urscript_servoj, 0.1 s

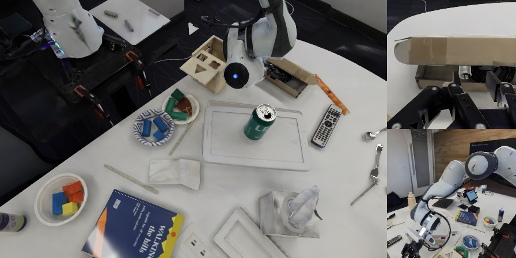R joints 22 58 10 -97 91 138 30, 506 457 108, -6 83 -55, 100 6 -2, 38. Camera 693 -178 728, -30 34 -89, 74 68 1
servoj([0.3761, 1.0206, 0.1712, -1.6976, 1.5846, 2.4023, 0.5251])
rq_move(143)

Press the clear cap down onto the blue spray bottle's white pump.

servoj([0.3750, 1.0653, 0.1812, -1.6651, 1.6301, 2.4256, 0.4832])
rq_move(142)
